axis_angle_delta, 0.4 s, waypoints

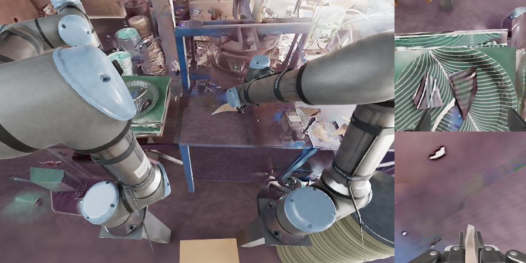R 543 -199 29, 5 8 -100, -83 55 0, 14. L 483 418 263, 0 -1 -100, 2 100 -1, 87. Camera -130 -6 760, 58 5 -81, 4 -100 -3

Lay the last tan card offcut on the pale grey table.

right position: -5.8 -10.1 13.8; rotation: 0.00 0.00 -1.00 23.0; gripper: 0.0
left position: 0.0 0.0 0.0; gripper: 8.8
